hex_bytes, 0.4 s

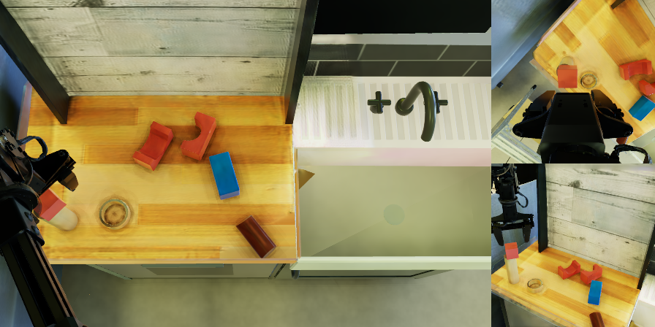R -218 573 138, -3 100 1, 68 1 74, 46. Camera 817, 1 95 30, 100 -1 0

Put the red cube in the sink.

8907D78268008008001FD
